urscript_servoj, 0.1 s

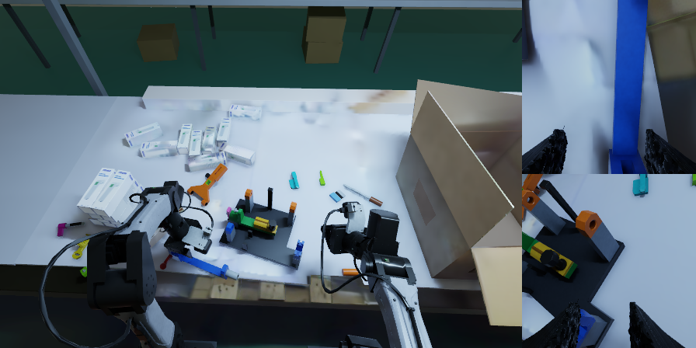R joints -6 60 43 -28 -30 -1, 303 -180 185, 67 42 -61, 26 -90 -34, 33. L joints 6 102 70 -66 12 114, 281 226 68, -12 -23 -97, -95 31 4, 52. Camera -53 -8 872, 62 3 -78, 4 -100 -1
servoj([-0.1132, 1.0398, 0.7537, -0.4959, -0.5215, -0.0165]) # right
rq_move(164) # right
servoj([0.1074, 1.7751, 1.2207, -1.1527, 0.2149, 1.9979]) # left
rq_move(114) # left

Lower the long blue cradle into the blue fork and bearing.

rq_move(166) # right
servoj([0.1187, 1.7335, 1.1589, -1.1048, 0.2319, 2.0288]) # left
rq_move(112) # left
